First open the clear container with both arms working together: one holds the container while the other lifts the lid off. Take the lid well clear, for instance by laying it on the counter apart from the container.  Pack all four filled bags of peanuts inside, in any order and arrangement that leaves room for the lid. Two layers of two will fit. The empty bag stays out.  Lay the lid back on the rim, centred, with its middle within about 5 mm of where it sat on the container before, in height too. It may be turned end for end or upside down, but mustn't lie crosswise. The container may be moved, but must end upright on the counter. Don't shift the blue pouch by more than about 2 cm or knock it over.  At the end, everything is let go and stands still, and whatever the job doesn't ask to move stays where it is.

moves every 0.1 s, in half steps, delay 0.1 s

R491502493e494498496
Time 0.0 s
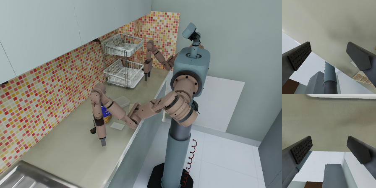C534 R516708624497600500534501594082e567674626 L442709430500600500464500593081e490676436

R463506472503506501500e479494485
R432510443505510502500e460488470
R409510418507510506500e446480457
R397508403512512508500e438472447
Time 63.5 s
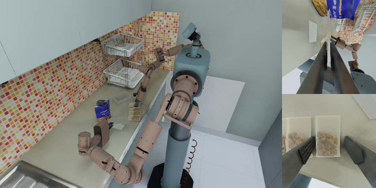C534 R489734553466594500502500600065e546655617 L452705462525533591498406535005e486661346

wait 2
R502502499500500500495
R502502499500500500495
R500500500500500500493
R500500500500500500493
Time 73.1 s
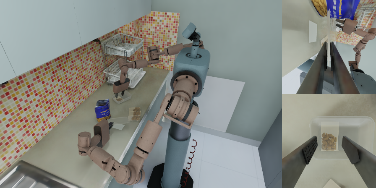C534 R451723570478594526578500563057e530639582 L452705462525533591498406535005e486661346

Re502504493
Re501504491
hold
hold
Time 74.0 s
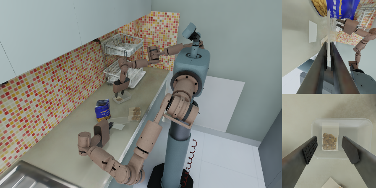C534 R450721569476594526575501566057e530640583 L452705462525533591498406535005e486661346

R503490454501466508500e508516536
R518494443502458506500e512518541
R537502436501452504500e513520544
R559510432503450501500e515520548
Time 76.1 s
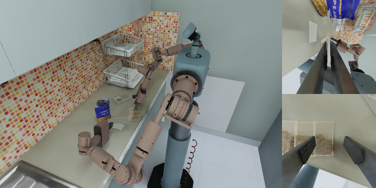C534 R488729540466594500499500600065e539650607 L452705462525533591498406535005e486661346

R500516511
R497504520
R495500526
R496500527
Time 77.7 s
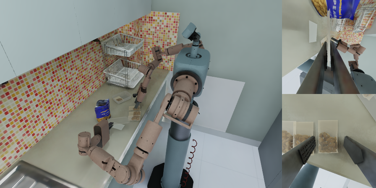C534 R489728541466594500500500600065e539649608 L452705462525533591498406535005e486661346

R501510497
R500512500
R500510500
R500508500
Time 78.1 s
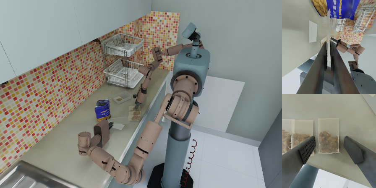C534 R490730541466594500500500600065e539650608 L452705462525533591498406535005e486661346

R500506500
R500506500
R500506500
R500506500
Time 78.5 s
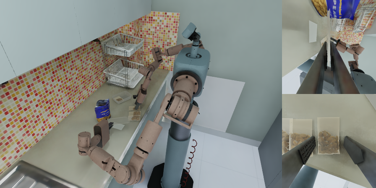C534 R490731541466594500500500600065e540651608 L452705462525533591498406535005e486661346

R500506500
R500506500
R500504500
R500504500
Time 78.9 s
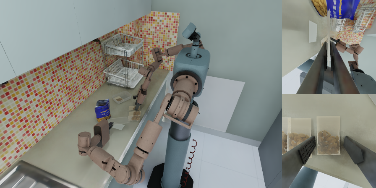C534 R490732541466594500500500600065e540651608 L452705462525533591498406535005e486661346

R500504500
R500506500
R500506500
R500504500
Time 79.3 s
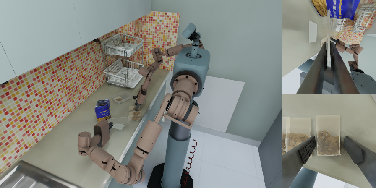C534 R490733541466594500500500600065e540652608 L452705462525533591498406535005e486661346

R500504500
R500504500
hold
hold
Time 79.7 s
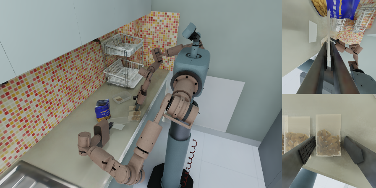C534 R490734541466594500500500600065e540652608 L452705462525533591498406535005e486661346

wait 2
R500500500500500500495
R500500500500500500495
R499500498500500500493
R500500500500500500493
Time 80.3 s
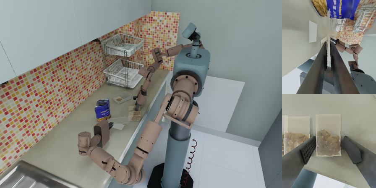C534 R490734541466594500500500600060e540652608 L452705462525533591498406535005e486661346

R500500500500500500493
R500500500500500500493
R500500500500500500493
R500500500500500500493
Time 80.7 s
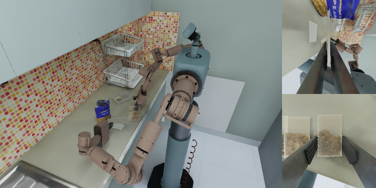C534 R490734541466594500500500600051e540652608 L452705462525533591498406535005e486661346

R500500500500500500493
R500500500500500500493
R500500500500500500493
R500500500500500500495
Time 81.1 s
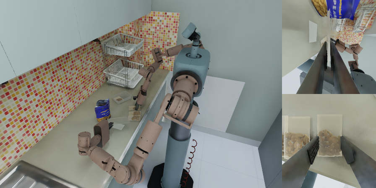C534 R490734541466594500500500600045e540652608 L452705462525533591498406535005e486661346

R500500500500500500495
R500500500500500500506
hold
R500488500
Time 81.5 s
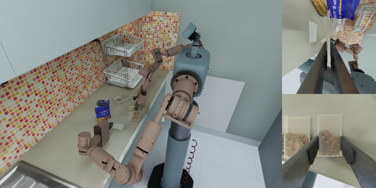C534 R490734541466594500500500600045e540652608 L452705462525533591498406535005e486661346

R500476500
R500470500
R497470499
R498470501
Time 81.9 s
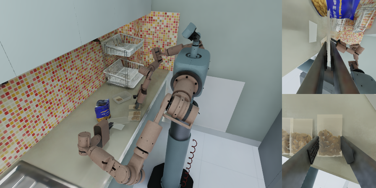C534 R490730541466594500500500600045e539650608 L452705462525533591498406535005e486661346

R500470500
R500470500
R498472501
R498484501
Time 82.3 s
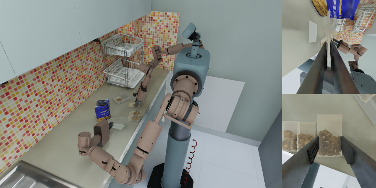C534 R490724541466594500500500600046e538647608 L452705462525533591498406535005e486661346

R500494500
hold
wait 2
R488498507500506500500e500500500
R456494526499522503500e498500494
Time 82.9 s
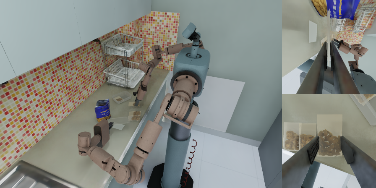C534 R489723541466594500500500600046e538646608 L452705462525533591498406535005e486661346

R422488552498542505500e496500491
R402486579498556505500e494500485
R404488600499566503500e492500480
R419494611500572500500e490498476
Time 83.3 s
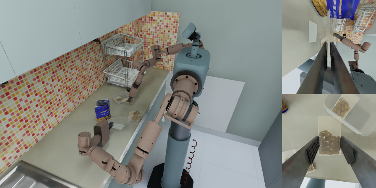C534 R473720554465593511533502594045e537646606 L452705462525533591498406535005e486661346

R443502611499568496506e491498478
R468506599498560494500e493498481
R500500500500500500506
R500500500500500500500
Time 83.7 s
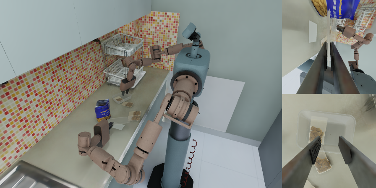C534 R463720573473594523568501574040e535645602 L452705462525533591498406535005e486661346

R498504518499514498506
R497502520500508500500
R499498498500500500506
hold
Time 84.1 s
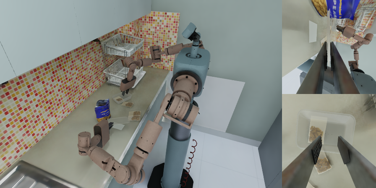C534 R463721574474594524570501572035e536646602 L452705462525533591498406535005e486661346

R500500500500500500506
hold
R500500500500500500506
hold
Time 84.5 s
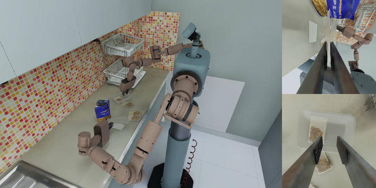C534 R463721574474594524570501572032e536646602 L452705462525533591498406535005e486661346

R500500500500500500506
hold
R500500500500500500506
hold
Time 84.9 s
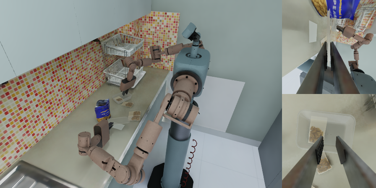C534 R463721574474594524570501572027e536646602 L452705462525533591498406535005e486661346

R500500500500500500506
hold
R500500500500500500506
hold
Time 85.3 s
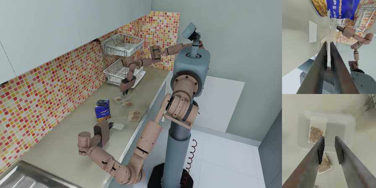C534 R463721574474594524570501572022e536646602 L452705462525533591498406535005e486661346

R500500500500500500506
hold
R500500500500500500506
hold
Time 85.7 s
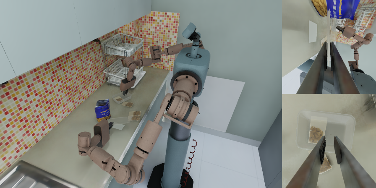C534 R463721574474594524570501572018e536646602 L452705462525533591498406535005e486661346

R500500500500500500506
hold
R500500500500500500506
hold
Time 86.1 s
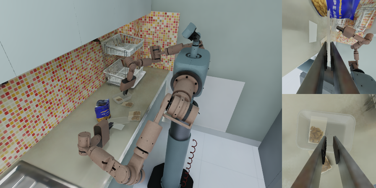C534 R463721574474594524570501572014e536646602 L452705462525533591498406535005e486661346

R500500500500500500506
hold
R500500500500500500506
hold
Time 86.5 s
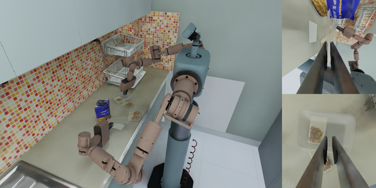C534 R463721574474594524570501572010e536646602 L452705462525533591498406535005e486661346

R500500500500500500506
hold
R500500500500500500506
hold
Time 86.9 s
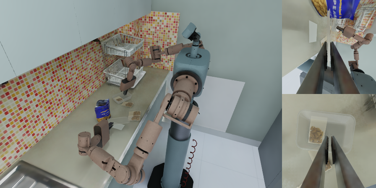C534 R463721574474594524570501572005e536646602 L452705462525533591498406535005e486661346

R500500500500500500506
hold
R500500500500500500506
hold
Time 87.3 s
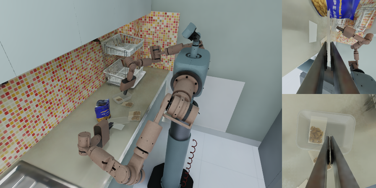C534 R463721574474594524570501572001e536646602 L452705462525533591498406535005e486661346

R500500500500500500506
hold
R504500490499492496540
R511500479498486494540
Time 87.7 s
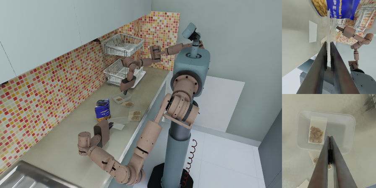C534 R463721574474594523569501572011e536646602 L452705462525533591498406535005e486661346

R513500473495484493540
R512500476495484493528
R513500478495486493513
R514500475497484493500
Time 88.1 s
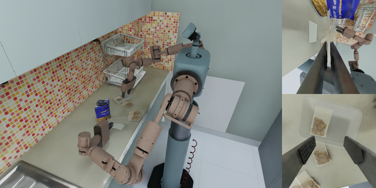C534 R465721569477596518560500580066e536646602 L452705462525533591498406535005e486661346

R513500473497484493500
R512500476496486495500
R512502476496486495500
R514504475495484493500
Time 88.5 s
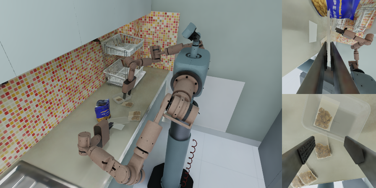C534 R468721564479597513550499586067e535645602 L452705462525533591498406535005e486661346

R513504478497486493500
R512504480498488494500
R508502482497490497500
R507506486497492497500
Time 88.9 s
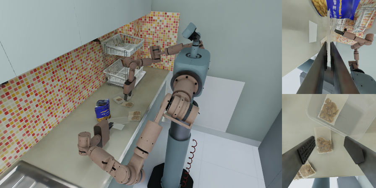C534 R470721560482598509541499591067e535646601 L452705462525533591498406535005e486661346

R508512488499494496500
R506512489499496498500
R504510490499496498500
R505510491499494498500
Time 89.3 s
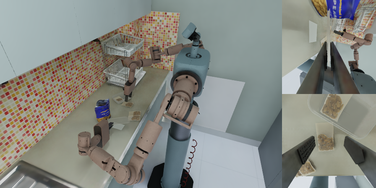C534 R472723557484598507538500593067e535646600 L452705462525533591498406535005e486661346

R504510490
R503508492499496498500
R503506492
R504506494499498498500
